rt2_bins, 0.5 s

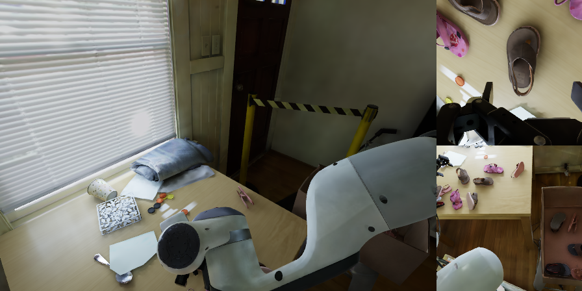R 532 565 133, 43 -22 -88, -61 64 -46, 88. Camera 176 702 754, 73 -45 -52, -51 -86 3

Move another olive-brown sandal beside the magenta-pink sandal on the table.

0 86 149 138 143 142 97 1
